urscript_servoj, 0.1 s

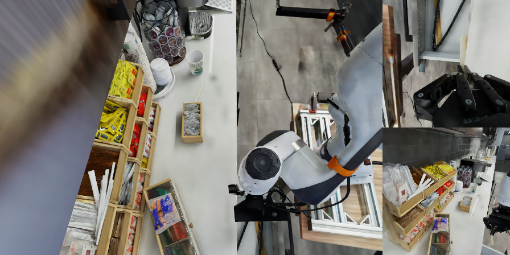R joints 50 -16 -21 -160 -13 145 122, 320 185 118, 0 -1 -100, 99 14 0, 8. Camera 393 352 932, 17 -44 -88, -98 -14 -12
servoj([0.8654, -0.2718, -0.3717, -2.7986, -0.2302, 2.5341, 2.1213])
rq_move(233)

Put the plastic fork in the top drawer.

servoj([0.9243, -0.1989, -0.3267, -2.7666, -0.1572, 2.5761, 2.2216])
rq_move(255)
